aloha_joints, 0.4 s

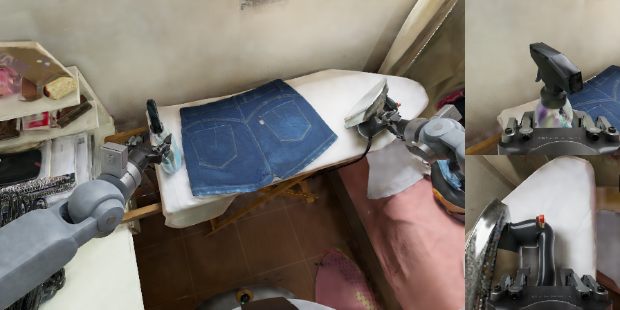R joints -154 -14 93 85 151 0 23, 567 -534 17, 62 -10 -77, -68 -56 -47, 42. L joints 145 20 -95 -121 -95 9 -27, 555 162 170, 77 -35 -53, -41 -91 0, 51. Camera 124 44 891, 42 -7 -90, -17 -99 0
[2.538, 0.348, -1.663, -2.110, -1.649, 0.161, -0.475, 0.50, -2.693, -0.239, 1.631, 1.487, 2.642, 0.002, 0.409, 0.41]

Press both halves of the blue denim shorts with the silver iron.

[2.542, 0.350, -1.659, -2.109, -1.644, 0.155, -0.474, 0.10, -2.700, -0.251, 1.629, 1.471, 2.647, 0.002, 0.400, 0.40]
